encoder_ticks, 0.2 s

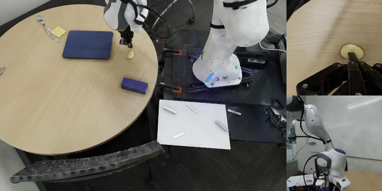R joints 12 20 -28 -146 21 152 -20, 378 -135 69, -17 5 -99, 27 96 0, 0. Camera 268 542 848, 3 -45 -89, -100 -7 0
2186,2276,1732,391,2285,3778,1819,0

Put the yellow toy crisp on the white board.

2180,2290,1743,398,2307,3782,1837,40
